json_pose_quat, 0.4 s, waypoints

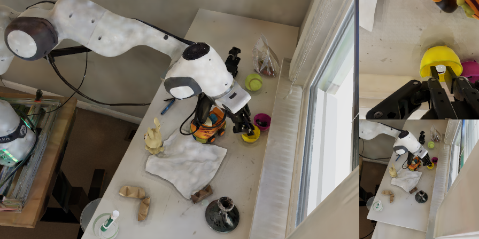R 853 -41 44, 54 -10 -83, 16 99 -1, 17. Camera 656 -590 822, -3 60 -80, 100 5 0
{"arm": {"position": [0.853, -0.041, 0.044], "rotation": [0.287, 0.076, 0.955, -0.029], "gripper": 0.017}}

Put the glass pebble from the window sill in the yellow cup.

{"arm": {"position": [0.857, -0.042, 0.043], "rotation": [0.297, 0.077, 0.951, -0.023], "gripper": 0.000}}
